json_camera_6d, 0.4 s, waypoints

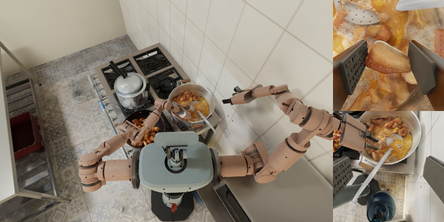R 382 -77 1111, -38 7 92, 81 -46 37, 82. L 178 20 1471, 52 16 84, 60 63 -50, 45. Camera 1391, -2 -51 -86
{"right": {"position": [0.382, -0.077, 1.111], "rotation": [-0.446, -0.887, -0.115, 0.811, -0.456, 0.367], "gripper": 0.082}, "left": {"position": [0.178, 0.020, 1.471], "rotation": [0.606, -0.762, -0.227, 0.601, 0.626, -0.497], "gripper": 0.045}}

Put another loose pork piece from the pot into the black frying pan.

{"right": {"position": [0.382, -0.076, 1.111], "rotation": [-0.447, -0.887, -0.114, 0.811, -0.456, 0.367], "gripper": 0.082}, "left": {"position": [0.101, -0.010, 1.391], "rotation": [0.676, -0.686, -0.270, 0.559, 0.716, -0.418], "gripper": 0.041}}
